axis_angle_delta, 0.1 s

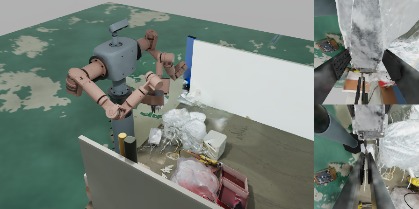R 360 -80 229, -11 28 -95, 93 38 0, 5. L 327 18 214, 14 -28 -95, 89 45 0, 60. Camera 1207 -1304 1294, -46 69 -56, 83 56 0

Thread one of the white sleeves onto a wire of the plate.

right position: -0.6 1.1 -0.2; rotation: 0.16 0.16 0.97 2.6; gripper: 0.1
left position: 0.0 -0.1 0.1; rotation: -0.75 0.32 0.57 0.6; gripper: 2.0
